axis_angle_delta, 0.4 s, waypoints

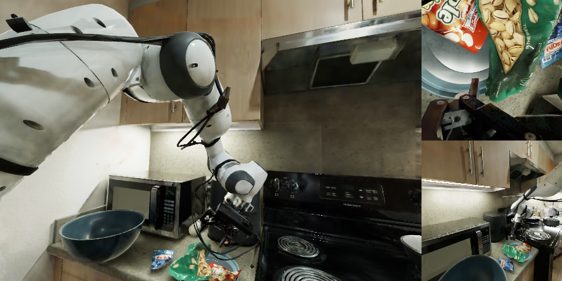R 611 -52 91, -3 54 -84, -30 80 52, 89. Camera -25 -299 424, 93 37 7, 37 -93 3

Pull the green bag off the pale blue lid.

position: -0.5 4.0 -5.7; rotation: -0.75 0.45 -0.48 0.3; gripper: 8.9
